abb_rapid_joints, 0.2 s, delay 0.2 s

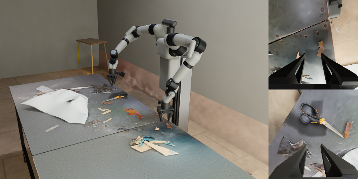R joints -68 65 -87 -94 -30 -26 -50, 366 -281 112, 0 -1 -100, 56 83 -1, 41. L joints -43 97 -88 -119 -21 10 -32, 190 367 44, 2 1 -100, -98 18 -1, 47. Camera 907 1765 829, -32 -88 -34, -94 34 0
T_ROB_R: MoveAbsJ [-68.0,64.7,-86.8,-94.5,-29.9,-25.6,-49.9], vmax, fine, tool0;
T_ROB_R: g_MoveTo 40.7;
T_ROB_L: MoveAbsJ [-42.8,96.8,-88.3,-119.1,-20.7,10.0,-31.7], vmax, fine, tool0;
T_ROB_L: g_MoveTo 47.4;

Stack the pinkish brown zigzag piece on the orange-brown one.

T_ROB_R: g_MoveTo 41.2;
T_ROB_L: MoveAbsJ [-40.6,97.6,-89.9,-117.2,-23.9,7.9,-28.4], vmax, fine, tool0;
